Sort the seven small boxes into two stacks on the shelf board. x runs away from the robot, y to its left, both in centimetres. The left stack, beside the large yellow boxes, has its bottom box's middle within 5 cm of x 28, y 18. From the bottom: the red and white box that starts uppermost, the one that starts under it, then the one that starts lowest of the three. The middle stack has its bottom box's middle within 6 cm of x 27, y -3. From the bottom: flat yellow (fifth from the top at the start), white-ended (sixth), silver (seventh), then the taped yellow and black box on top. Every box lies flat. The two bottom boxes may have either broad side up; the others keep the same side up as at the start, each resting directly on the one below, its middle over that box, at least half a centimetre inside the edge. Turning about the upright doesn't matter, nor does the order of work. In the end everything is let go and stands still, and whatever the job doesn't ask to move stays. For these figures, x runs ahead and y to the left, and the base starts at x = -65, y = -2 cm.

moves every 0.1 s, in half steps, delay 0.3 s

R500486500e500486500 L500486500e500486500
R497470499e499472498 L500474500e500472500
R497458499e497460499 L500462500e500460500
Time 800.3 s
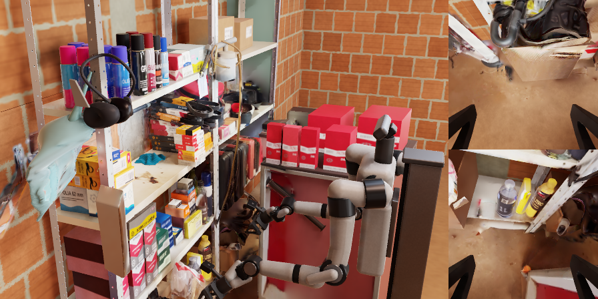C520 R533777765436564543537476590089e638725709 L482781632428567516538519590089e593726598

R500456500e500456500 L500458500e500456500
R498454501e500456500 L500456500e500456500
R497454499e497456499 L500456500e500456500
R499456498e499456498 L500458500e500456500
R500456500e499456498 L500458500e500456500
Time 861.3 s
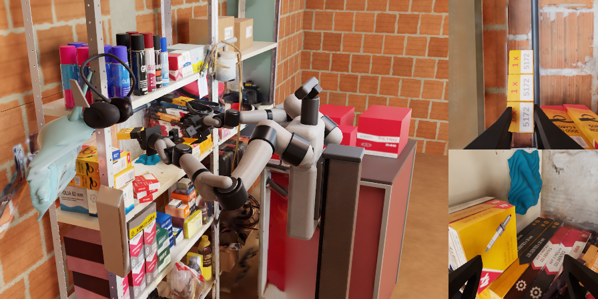C520 R459669772433563538444423530071e578640758 L424636681432501573501600499019e507645575

R435528509488506486494
R463538500487502484500
R481544497486500482500
R511522489494500490500
R533504480
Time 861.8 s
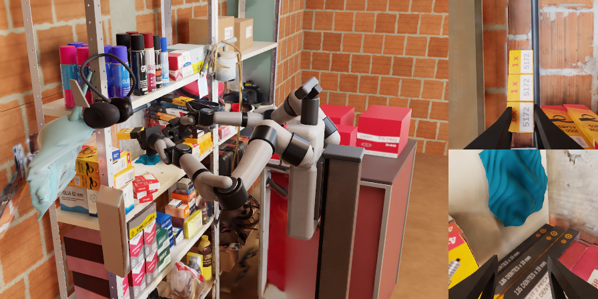C520 R441678782448576538438435544046e556642750 L424636681432501573501600499019e507645575

R548502474
R559516487
R548520496
R532522498
R518496501
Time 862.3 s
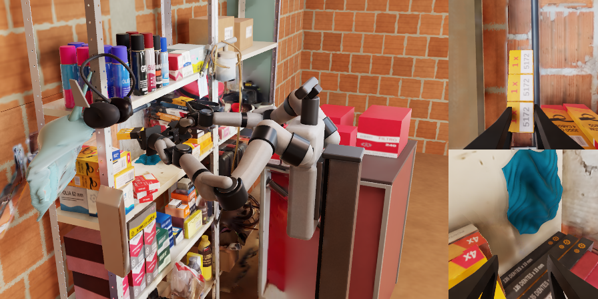C520 R444679776450579535435439545045e556642750 L424636680432501573501600499019e507645575

R512472504
R515450500500502500500
R516432496505502507500
R540446475521508526500
R563472459536514541500
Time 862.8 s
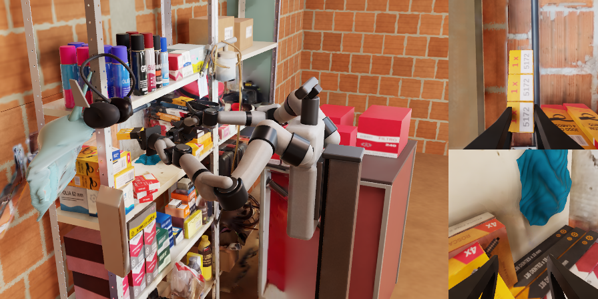C520 R448677775452581534434441546045e561641753 L424636680432501573501600499019e507645575

R578504447543512547505
R585522455540514544505
R582510458540516546506
R575504450541514548500
R560548461534514542500
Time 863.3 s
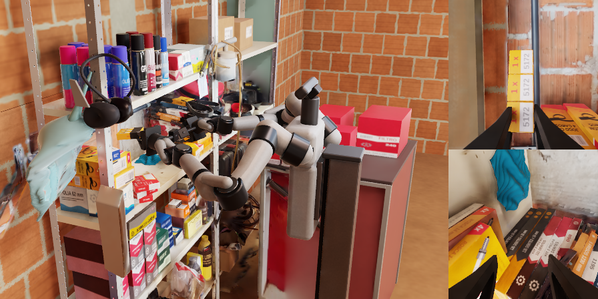C520 R460667766434551556460414531048e571645755 L424636680432501573501600499019e507645575

R545592467527512534500
R529608480516510517500
R515596490507508508500
R503538497505504507500
R501508497
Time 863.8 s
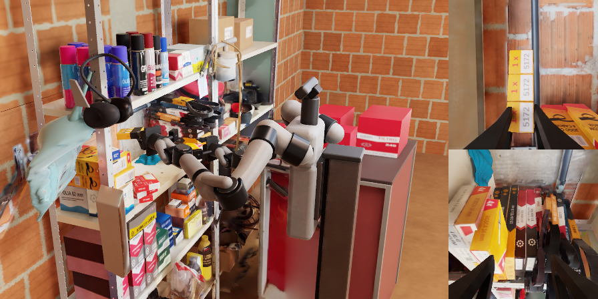C520 R475676757431504573496400503052e579667748 L424636680432501573501600499019e507645575

R499496498
R499492498
R499492498
R499494498
R499496498
R499496498
R499496498
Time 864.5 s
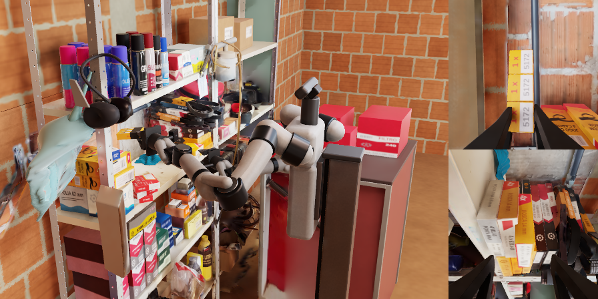C520 R476685757433501574499400500052e581678741 L424636680432501573501600499019e507645575

hold
R486494523
R473490545
R466494555
R462500545
R476500525497500499460
R491498510497500499460
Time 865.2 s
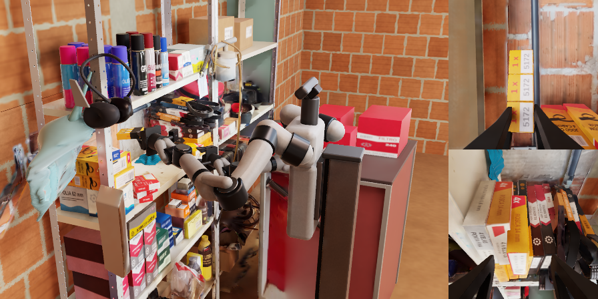C520 R473684762433499574500400499052e581677741 L424636680432501573501600499019e507645575

R498500501497500499469e502504495
R498502501499500498489e502506495
R500500500500500500490
R501500502500500500490
R501500502500500500491
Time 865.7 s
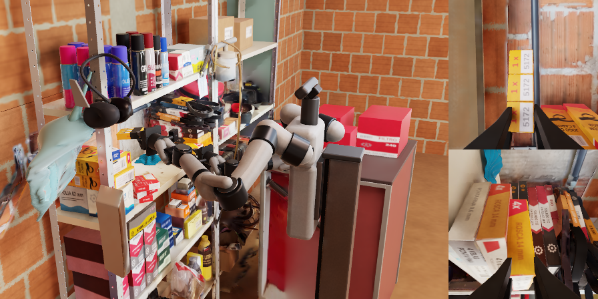C520 R468683766433500574500400499018e578677741 L424636680432501573501600499019e507645575

R493478488500494500490
R486458471500488500490
R459462426500462500490
R439470397503442503490
R435490377502432504490
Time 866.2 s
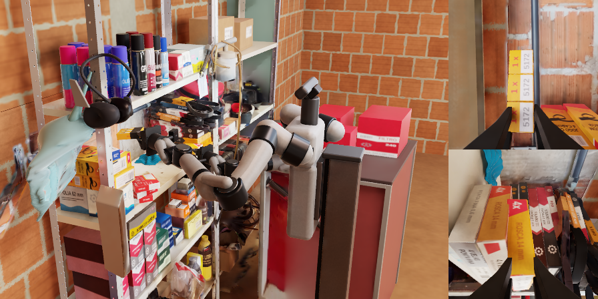C520 R468683764431501573499400501018e579678741 L424636680432501573501600499019e507645575

R439502376501432502490
R451530380501438502490
R459550389503444501490
R474558420502460499490
R480540435501470502490
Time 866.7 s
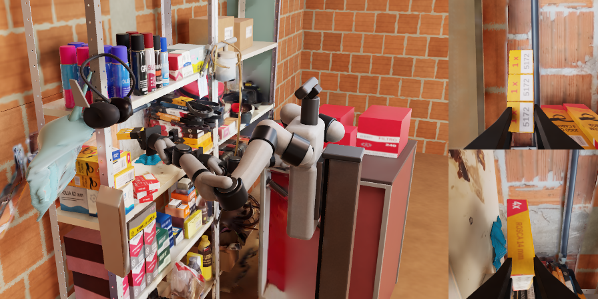C520 R453681736404501528500400502018e580675744 L424636680432501573501600499019e507645575

R487508468500484504490e493518483
R491490489502494504490e499514487
R497488499
R499492492
R497490493
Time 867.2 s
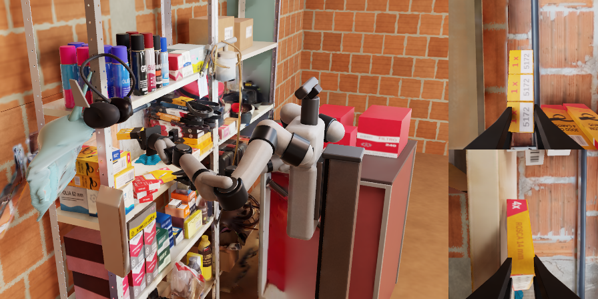C520 R449694721400502501498400500018e578677741 L424636680432501573501600499019e507645575

R498490494
R499492496
R499494498
hold
hold
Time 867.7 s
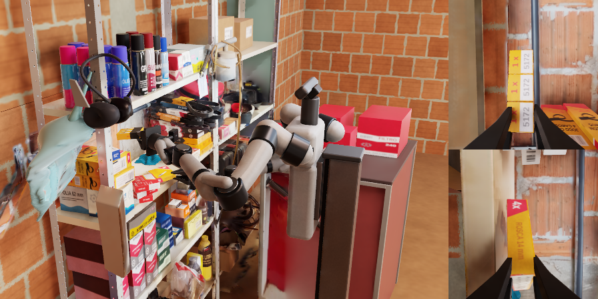C520 R448693720400501501499400500018e578678741 L424636680432501573501600499019e507645575

hold
R500508500
R501520502
R501530504
R503536507e508526477
R501522504500502500540e507522480
R502514499497502499540
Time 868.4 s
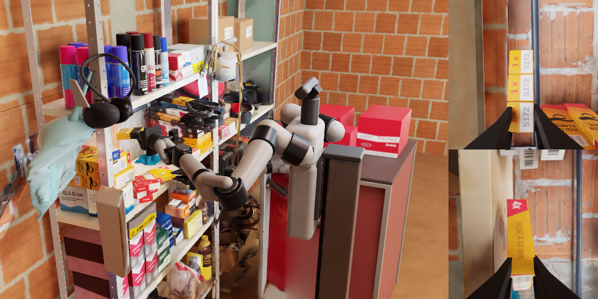C520 R448692719400500499500400500018e577678740 L424636680432501573501600499019e507645575

R501508497499500498532
R502508504499500498511
R503510503
R503510501
R503506501
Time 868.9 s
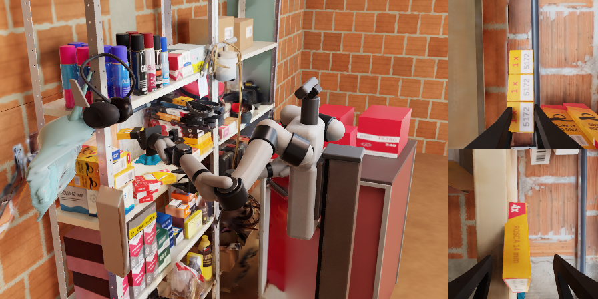C520 R448696720400499501501400500058e578682737 L424636680432501573501600499019e507645575

R501506502
R529506501
R554506500
R570494517500506496500
R568492535500510489500e573486520
R539458570499520481507e551472529
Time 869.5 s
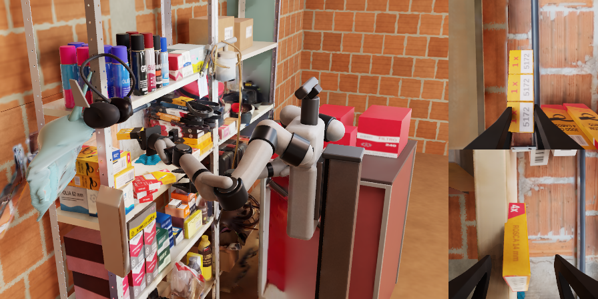C520 R449696720400499500501400501059e579682738 L424636680432501573501600499019e507645575

R513438601498528475507
R504420617495530467512
R505408623495530461509
R514414620491530452515
R521422615487530447511
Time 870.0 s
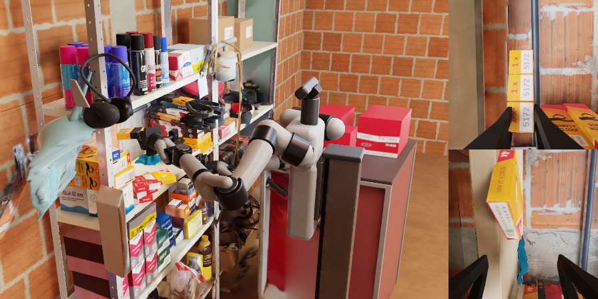C520 R461691732401511512489401504065e592676744 L424636680432501573501600499019e507645575

R520432591489524457512
R516444567491518467507e482408529
R510474535494510481500e489442515
R506488521501506493500
R502498506
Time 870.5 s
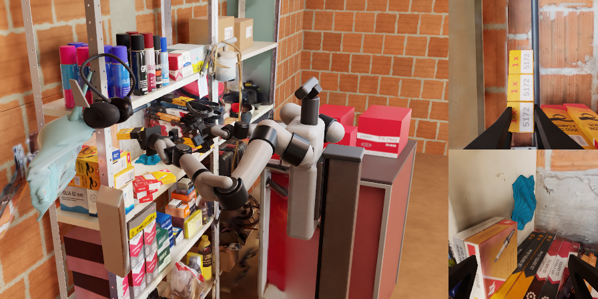C520 R464671761421552532452415521087e589654757 L424636680432501573501600499019e507645575

R504504505
R504500505
R504500505
R504500505
hold
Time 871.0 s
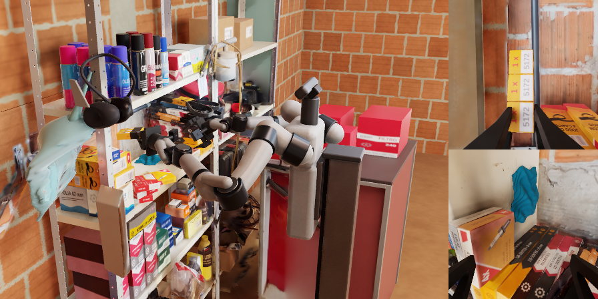C520 R464669764424556534449417523089e587648759 L424636680432501573501600499019e507645575

hold
hold
hold
hold
hold
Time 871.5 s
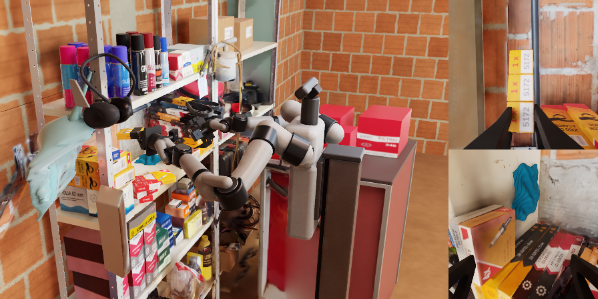C520 R465669765425557534449418524089e587647759 L424636680432501573501600499019e507645575

R483504511497504497493
R463510521495506493493
R431514537492512490481
R406506540491512489486
R394506543490512487478
R391504540491512489486
R409514526488510487486
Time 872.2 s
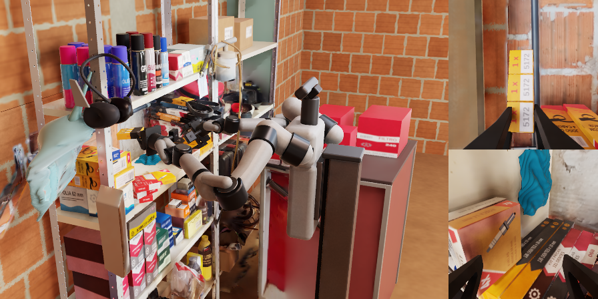C520 R459676773434564538444424531070e578650757 L424636681432501573501600499019e507645575

R428526508486504486494
R455534495488498486500
R475538491488498486500
R503518481493498492500
R525504472
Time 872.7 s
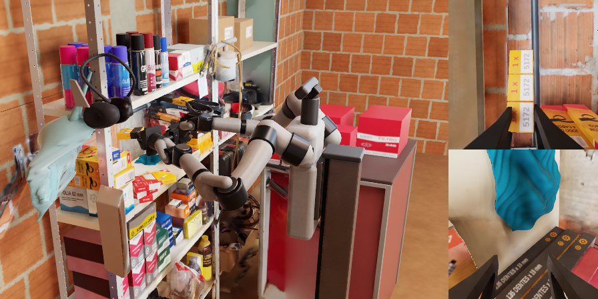C520 R440685784449577538437436544046e554649748 L424636681432501573501600499019e507645575

R539502469
R551514482
R540516486
R524518490
R510502492
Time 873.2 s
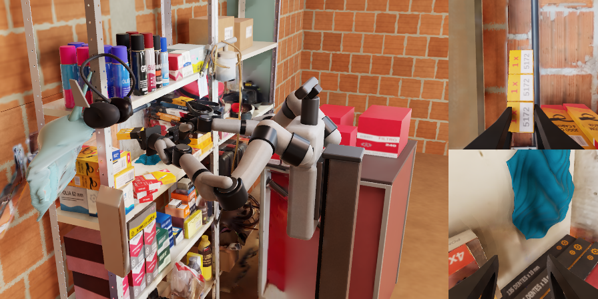C520 R443686779450579535435439546045e554649748 L424636680432501573501600499019e507645575

R507488495
R505476496
R499464496
R501446491502498506500
R506428487506498509500
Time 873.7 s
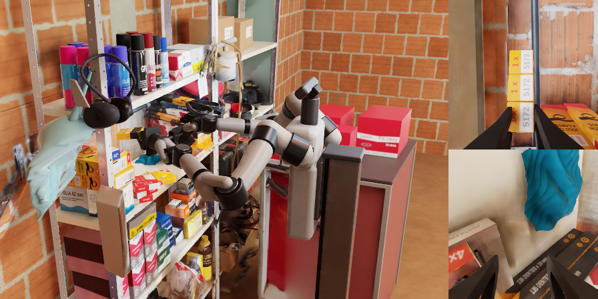C520 R447686778452581534434441547045e559649750 L424636680432501573501600499019e507645575

R536442471520498529500
R564466455532498547500
R585504444538498551505
R595530453536502546505e604554506
R590518451537500550506
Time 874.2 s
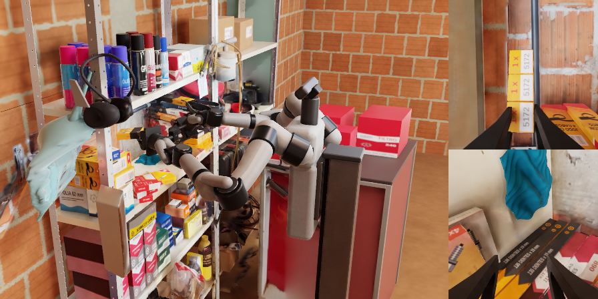C520 R451671773440569541444427540045e566648753 L424636680432501573501600499019e507645575

R583506445539498553500
R565554459531502544500
R548598470523504536500
R525602481513502523500
R512584487505500513500
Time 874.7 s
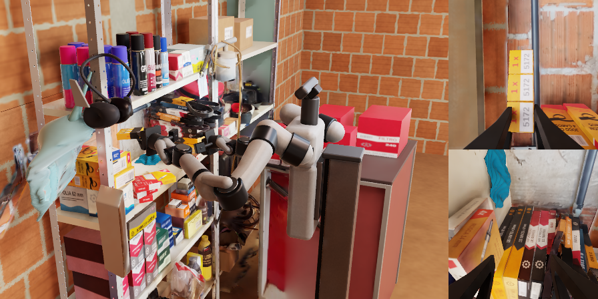C520 R472673761419518556485402510052e589663752 L424636680432501573501600499019e507645575

R497526497504500509500
R494498496502500506500
R494490496
R495488498
R494490496
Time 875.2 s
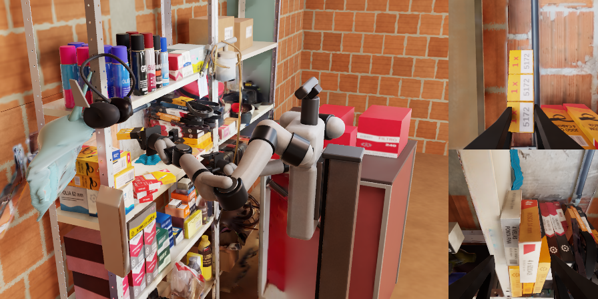C520 R478692758419502559498400500052e595678742 L424636680432501573501600499019e507645575

R496492495
R497492497
R497492499
R497494499
R497494499
hold
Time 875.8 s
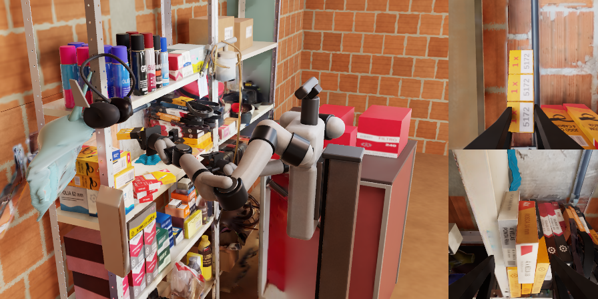C520 R477692758419501559499400500052e595679742 L424636680432501573501600499019e507645575

hold
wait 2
R484494515
R469490530
R461492537
R460494535e473514487
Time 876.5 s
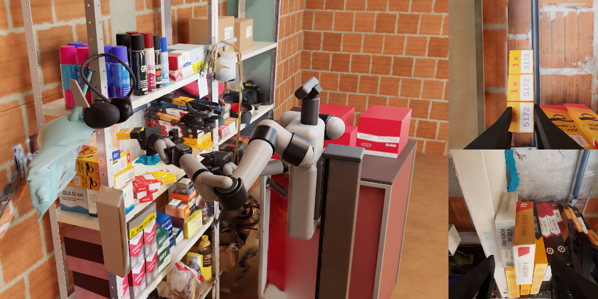C520 R476691758419500559500400500052e594679742 L424636680432501573501600499019e507645575

R476502521497500499460e486514486
R494504507497502499460
R502508499497500499471
R503504501497500499487
R501502502499502498487
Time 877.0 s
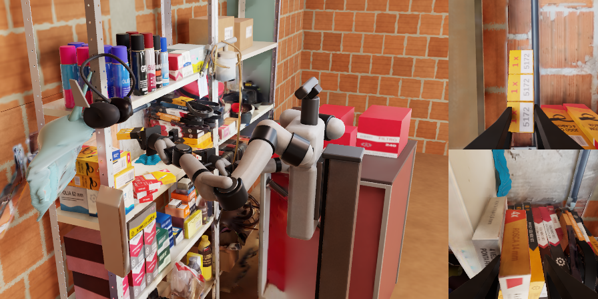C520 R469688765419498558501400499031e589680741 L424636680432501573501600499019e507645575

R502502504499502498488
R497482493
R494464481500498500490
R474466441500492500490
R458470411502486504490
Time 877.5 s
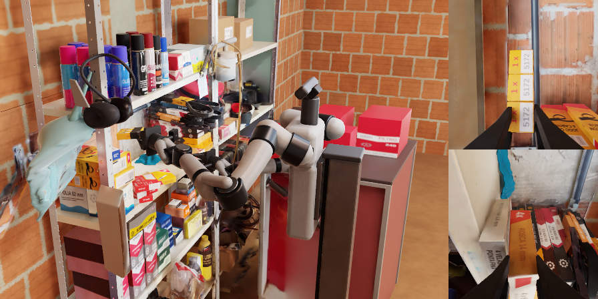C520 R469689764419500558500400500022e589681740 L424636680432501573501600499019e507645575

R446482394502484504490
R443486391502484504490
R444486389501484502490
R444482389502482504490
R444480395502484504490
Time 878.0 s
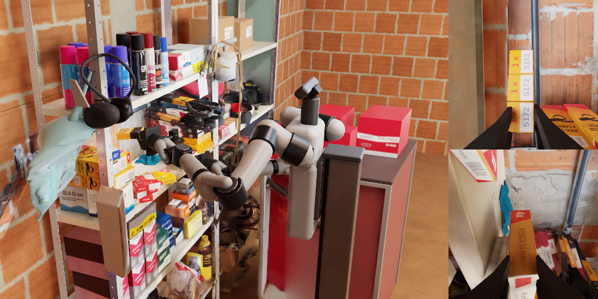C520 R461687745413501550499400500022e583681738 L424636680432501573501600499019e507645575

R447484396502484504490
R456480419500488504490
R466482438500490504490
R481486469501494502490
R491486489
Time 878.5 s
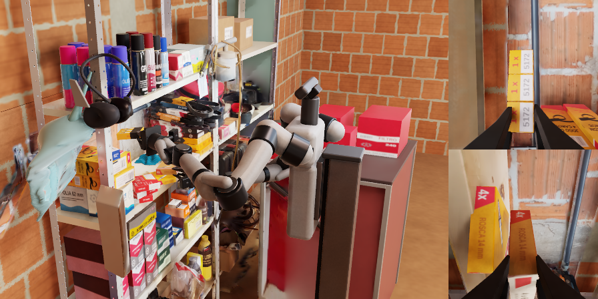C520 R449688718407502537498400501022e571684730 L424636680432501573501600499019e507645575

R497486497
R497486499
R497488499
R497492499
R500496500
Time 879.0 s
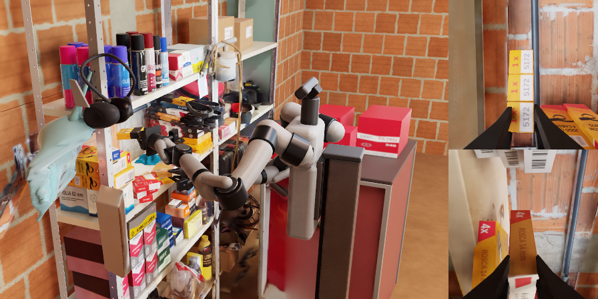C520 R446687713406502534499400501022e567685728 L424636680432501573501600499019e507645575

R499496498
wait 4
R493510499
R486522497
R490528497
R498528501
R503520501498502501538
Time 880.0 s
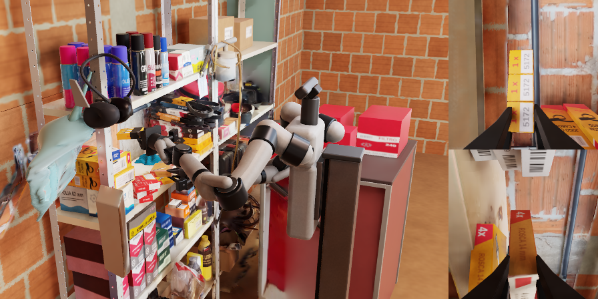C520 R445687712406501534499400500022e566684728 L424636680432501573501600499019e507645575

R503512501498502501538
R503504501498502501527
R503508501497502499507
R503512503
R503510503
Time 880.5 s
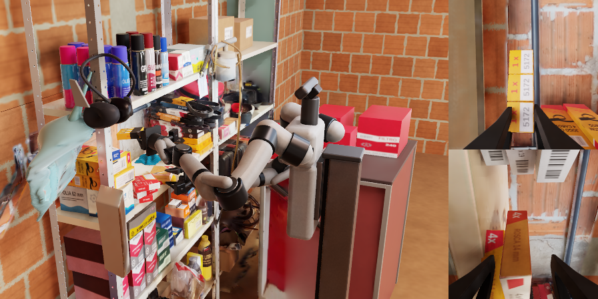C520 R443690712406499533501400499055e565686725 L424636680432501573501600499019e507645575

R503510503
R526508494
R548506485
R566498493498500496500
R570498513499500492500
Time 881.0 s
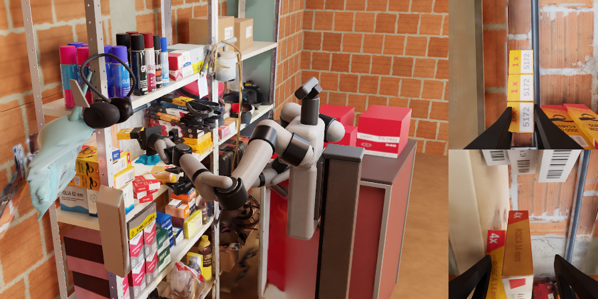C520 R443691712406499534501400499059e565686725 L424636680432501573501600499019e507645575

R545480564497502486506
R518468603494502481506
R509456628495504476509
R510444625494502474506
R519448622489502468511
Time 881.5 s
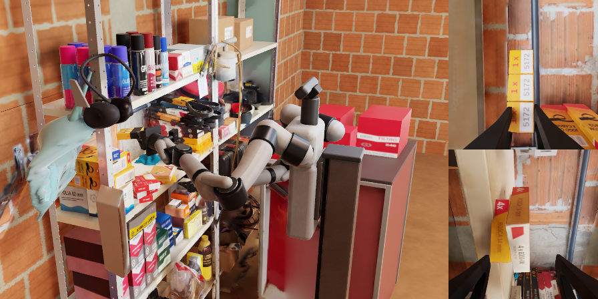C520 R456690716406507534494400504062e576683733 L424636680432501573501600499019e507645575

R524450622487502462508
R530450615487504458513
R534452609486504456509
R529460581488502466509e519396542
R523466562492502475505e513412527
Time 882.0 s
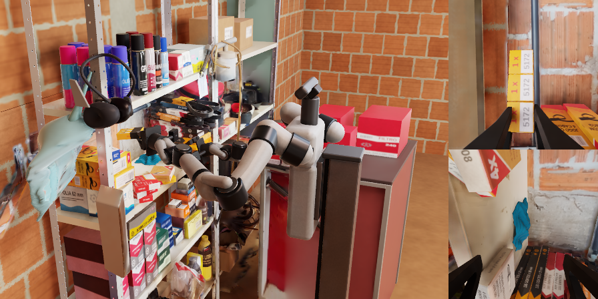C520 R459680746413532536471405515076e583666750 L424636680432501573501600499019e507645575

R511484528496500484500
R507494517501502493500
hold
hold
hold
